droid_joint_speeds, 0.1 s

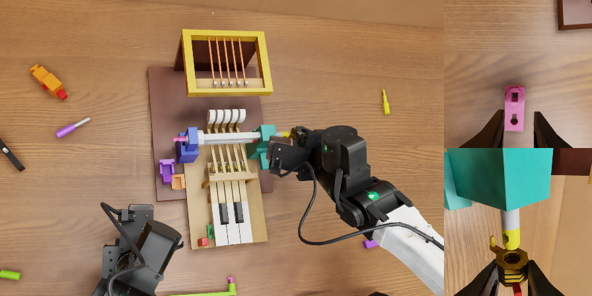R joints 22 82 48 -13 13 -75, 373 -142 142, 71 4 -70, 70 2 71, 25. L joints -27 48 25 -47 -10 -25, 172 192 70, 38 0 -92, -2 -100 -1, 23. Camera 140 206 860, 27 -23 -93, -6 -97 23

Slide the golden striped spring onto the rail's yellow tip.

[0.00, 0.00, 0.00, 0.00, 0.00, 0.00, 1.00, 0.01, -0.02, 0.00, 0.00, 0.00, 0.00, 0.76]
